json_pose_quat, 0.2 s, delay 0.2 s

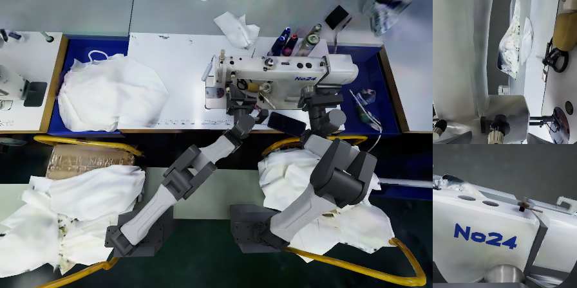R 547 -453 132, 100 0 1, 0 -97 25, 52. L 549 -121 117, 100 -2 -1, -1 4 -100, 74. Camera 158 -27 756, 25 -6 -97, -1 -100 5
{"right": {"position": [0.547, -0.453, 0.132], "rotation": [0.088, 0.698, 0.090, 0.705], "gripper": 0.052}, "left": {"position": [0.549, -0.121, 0.117], "rotation": [0.504, -0.487, 0.515, -0.493], "gripper": 0.074}}

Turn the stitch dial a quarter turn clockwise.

{"right": {"position": [0.546, -0.451, 0.129], "rotation": [-0.237, 0.667, -0.227, 0.668], "gripper": 0.033}, "left": {"position": [0.507, -0.115, 0.142], "rotation": [0.424, -0.540, 0.472, -0.553]}}
